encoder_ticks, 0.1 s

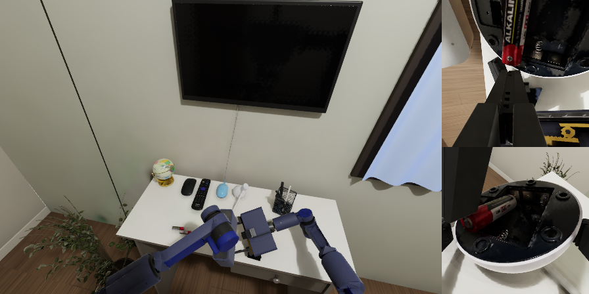R joints -71 90 89 -53 69 90 -137, 458 -55 46, -12 93 -35, 85 28 44, 79. L joints 51 112 -33 -64 -18 84 -142, 423 -56 59, 20 -24 -95, 96 -14 24, 0. Base. Camera 40 -3 783, 80 -2 -60, -2 -100 1
1245,3072,3056,1446,2837,3068,492,79,2633,3321,1669,1320,1841,3005,437,0,0,0,2048

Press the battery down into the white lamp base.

1245,3072,3056,1446,2837,3068,492,66,2633,3312,1666,1320,1838,2999,445,0,0,0,2048
